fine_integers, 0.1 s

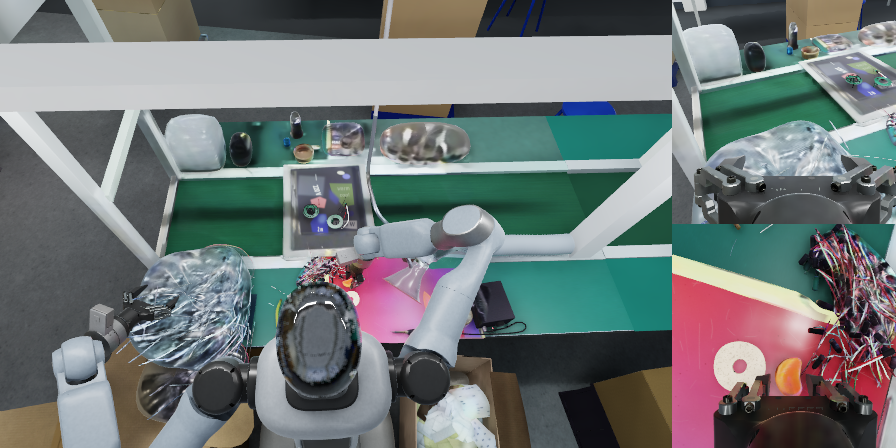R 398 -98 3, -5 17 -98, 96 29 0, 38. L 293 459 254, 75 -29 -59, -36 -93 0, 103. Camera -135 -13 1352, 50 -3 -86, -4 -100 1
39759,-9770,309,-17823,-24108,-1557,3850,29258,45902,25440,26171,-4887,13318,10320

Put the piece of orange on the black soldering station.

39674,-9682,21,-17818,-24119,-1546,3284,29258,45902,25440,26171,-4887,13318,10320
